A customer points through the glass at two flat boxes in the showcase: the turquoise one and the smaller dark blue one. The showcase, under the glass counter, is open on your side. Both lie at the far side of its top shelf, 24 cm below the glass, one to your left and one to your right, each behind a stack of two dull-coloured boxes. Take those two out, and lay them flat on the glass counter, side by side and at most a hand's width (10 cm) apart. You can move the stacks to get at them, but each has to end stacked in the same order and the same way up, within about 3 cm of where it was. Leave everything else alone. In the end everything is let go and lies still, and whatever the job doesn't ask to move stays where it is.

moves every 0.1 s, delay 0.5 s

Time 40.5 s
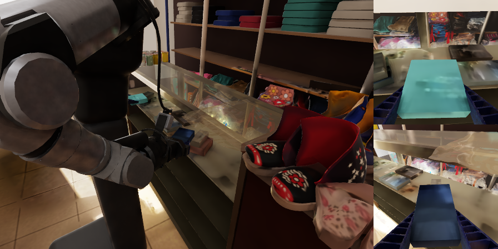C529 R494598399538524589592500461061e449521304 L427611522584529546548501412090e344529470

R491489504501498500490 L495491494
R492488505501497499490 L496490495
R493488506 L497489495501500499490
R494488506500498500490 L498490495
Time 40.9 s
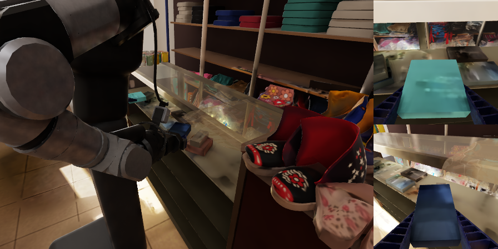C529 R491593401535524591593500464061e450517303 L426607519584529547548501413090e342525468

R494488506500497500490e506492496 L498490495
R494488506501497500490 L498489495
R494488506 L497490495
R493488505501498500490 L497490495500499500490
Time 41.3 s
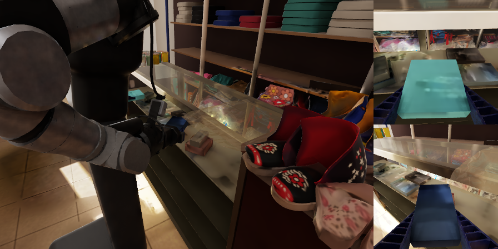C529 R489588403533522592594500466061e450515302 L425603517584528547549501413090e341522466

R494488505 L498490496
R494489506501497500490 L499490496
R495488507 L499489496
R495488507500497500490 L499489496500500499490
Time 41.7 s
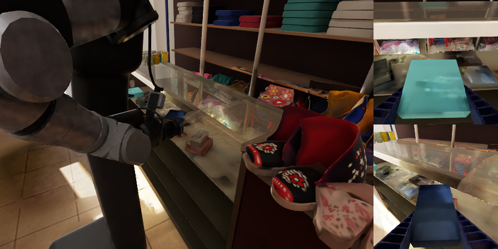C529 R487583406530521593595500469061e451512301 L424599515584527547549501413090e339519464

R495488507501497500490 L499489496
R495488507 L499489496
R495489507501498500490 L500489496501499500490
R495490509500497500490 L500490496
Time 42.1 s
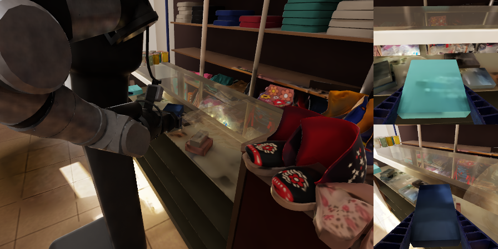C529 R485577409527519594596500472061e452509301 L423594514583527548550500413090e338515462

R495492510500496500490 L500489497
R496491512501496500490 L500489497500500499490
R497494513500496500490 L501489497
R498495514500496500490 L501489497
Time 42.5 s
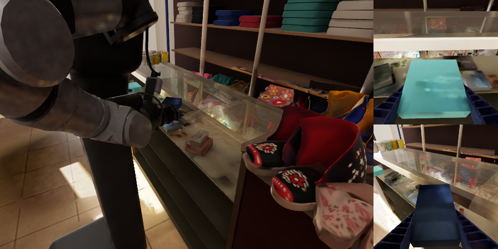C529 R484573411525517595597500474061e454508300 L423591512583526549550501414090e337512461

R498496515500496500490 L502489497501499499490
R499498515500496500490 L502489497
R499499515500495500490 L502489497
R499500514499495500490 L501489498
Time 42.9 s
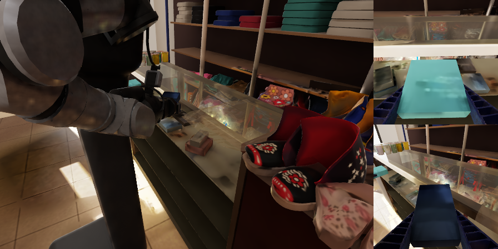C529 R483570416520518596598500479061e457509300 L424586511583525549551500414090e337509459

R500500515499496501490 L501489498
R500500515500496501490 L502489498500500499490
R500500515500496500490 L502489497
R499501514499496500490 L502489497
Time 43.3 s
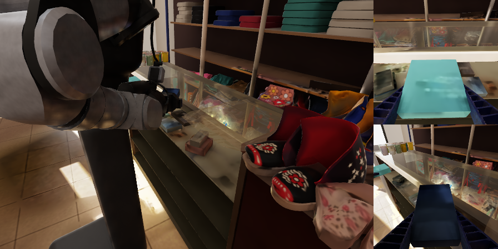C529 R484569422515518597599499485061e462514300 L424582510583524550552501414090e336506457

R499500514499496501490 L502489497501500499490
R500500514500496501490 L503489498
R500500515500496500490 L504489499
R500502514499496500490 L505490500
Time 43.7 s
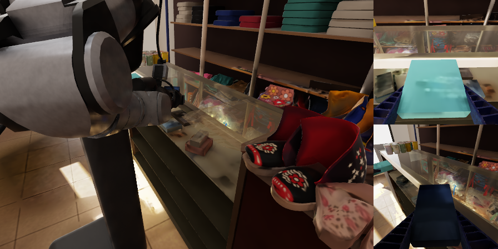C529 R484570428510519598600499490061e468519301 L425577509583523551552500415090e336502456

R500501514499495500490 L507491501
R500501514499495500490 L508492501500499500490
R500502514499496500490 L509493502
R500502514499496500490 L509496503
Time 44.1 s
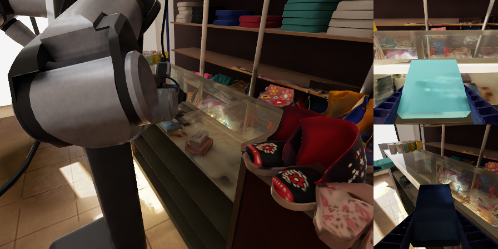C529 R485569434504519598600500496061e476524304 L426573509583522551552500415090e336500455

R500502514499496500490 L510497504
R500502514499496500490 L511497504
R500502514499496501490 L511497504500500500490
R500501514500496500490 L511498505
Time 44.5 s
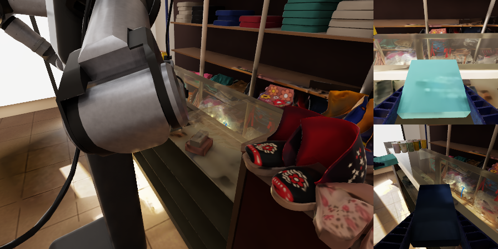C529 R485570440498521598600500502061e485530308 L430570509583522552553500415090e336500453

R501502514500496500490 L511499505500500501490
R501503514499496500490 L511500505
R501502514499496500490 L511499505
R500501514499496500490 L511499505
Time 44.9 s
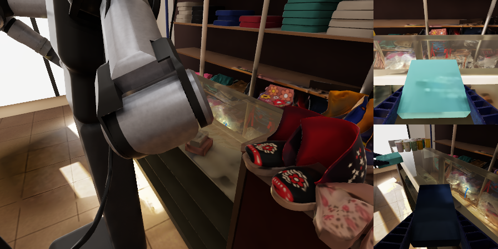C529 R485570446493521597600500507061e492533313 L433570510583523552553500415090e336502452

R500502514499496500490 L511499505499500500490
R501502514499496500490 L511499506
R501503514499496500490 L510499506
R501503514499496500490 L510499505
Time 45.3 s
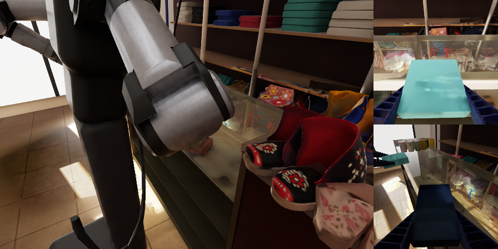C529 R486570452488522597599500513061e500535319 L437570512582524552553501415090e337507451

R501502514499496500490 L511500505500500501490
R501502514499496500490 L511499505
R501502514499496500490 L511498505
R501502514499496500490 L511499505
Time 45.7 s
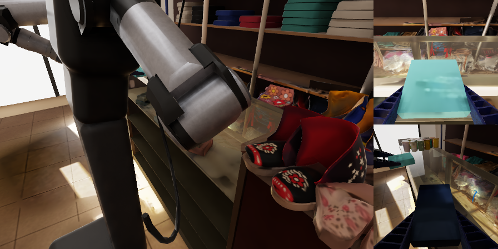C529 R486570457482522596598500518061e508535325 L441570515582525551553500415090e338512449

R501502514499496499490 L511499506500500500490
R501502514499496499490 L511499506
R501502514499496500490 L510499505500500500490
R502502514499496500490 L510499505
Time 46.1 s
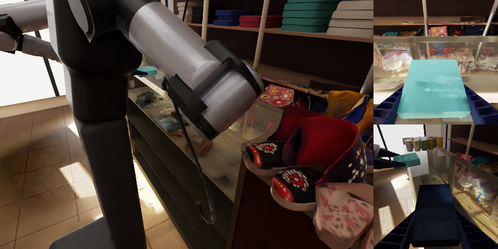C529 R487570463477523594597500524061e515534333 L446571516582526551553501415090e340519446

R502503514499496500490 L511499505500500501490e513522491
R502503514499496499490 L511499505e515523491
R501503514499496499490 L511498506
R501502514499496500490 L511499506
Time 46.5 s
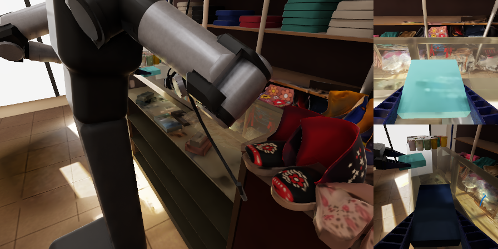C529 R487570470471524593595500530061e523531342 L450571519582527551553500415090e344528444

R502503513499496500490 L510500506499500500490
R503503513499496499490 L510500505
R502503513499497499490 L510500505500500501490
R502503514499497499490 L510500505
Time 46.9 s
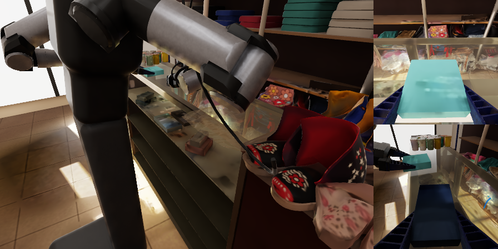C529 R488571475466525591594499535061e528527350 L454571520582527551553501415090e348535442

R502503514499496500490 L511499506e507511508
R503503514499496499490 L511500505e506510510
R504503514499496499490 L511502503499500501490
R503503513499497499490 L510502504
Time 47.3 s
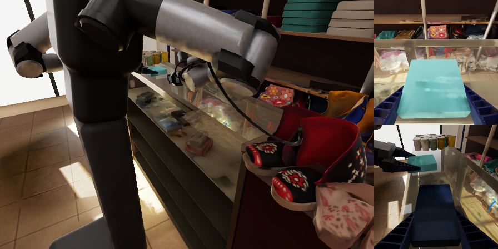C529 R488571481462526589592499540061e532522360 L458572522581529551553501415090e353541442

R504503512499497499490 L510499505e505508511
R502503511499497500490e501486522 L508500505e501505513
R504503510499497499490 L508501502
R503503509499498499490 L508501502
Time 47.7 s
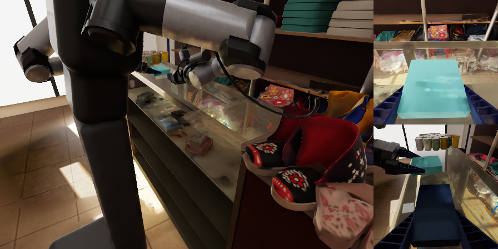C529 R488571487456526586589500545061e534516369 L462572524581530551553501415090e356546444

R503503506 L506501501
R502503505499499499490 L504502501
R502504505499498499490 L504504502499500501490e498500510
R501504506 L504504502e498500511
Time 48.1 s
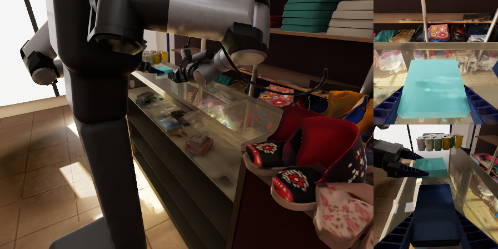C529 R489571492452527584587500549061e535511378 L465572526581530551553501415090e359549447

R502505505 L505503500
R502503503500499500490 L503503500
R502504502 L503502500
R501505502 L502503501
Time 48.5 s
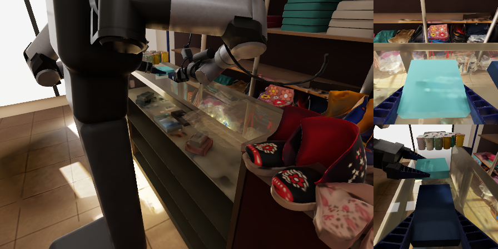C529 R489571494451528583586500551061e534509382 L467573527580531551554500416090e360551448

R500505502 L502503501e497498506
R500505501 L502503500e496497507
R501505501 L502502499
R501505501499499500490 L502502500
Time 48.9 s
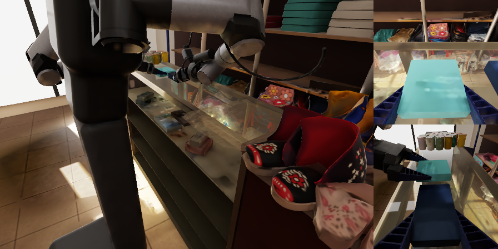C529 R489572496450528582585500552061e534508385 L468574527580531551553501415090e360551451

R501505501 L502502500
R501505501e499509497 L502502500
R501505501e499511495 L501502500
R503503502 L501502500
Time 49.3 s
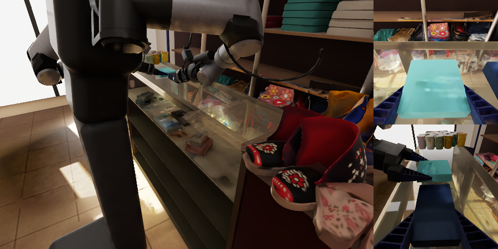C529 R489574497450528582585500553061e533509387 L469575528580531551553500416090e360551452

R502504501 L501503500
R500505501 L502503500
R500505501 L502503500e498498506
R501503500 L501502500e497498506
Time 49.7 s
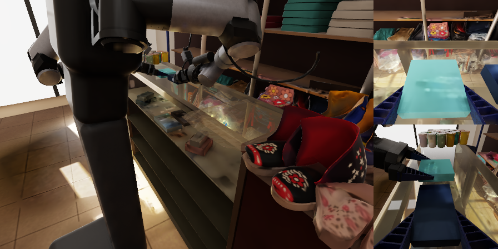C529 R489575497449528581584500554061e533511387 L469576528580531551553500415090e360551453

R501502500
hold
hold
hold
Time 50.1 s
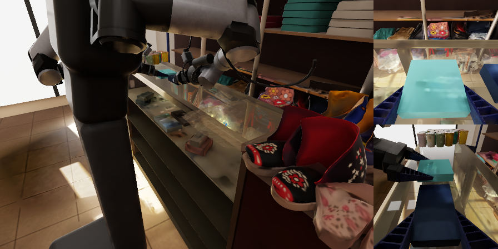C529 R489576498449528581585500553061e533512387 L469577528580531551554500416090e360551453

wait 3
R500500500500500500521 L500500500500500500514
R500500500500500500521 L500500500500500500514
R500500500500500500518 L500500500500500500512
hold
hold
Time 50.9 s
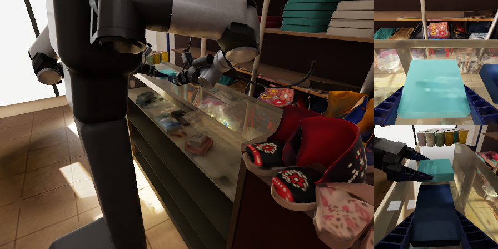C529 R489577498449529581585500553061e532513387 L469577528580531551553501415090e360551454

hold
hold
R502497495 L498497498
R505494491 L495494496
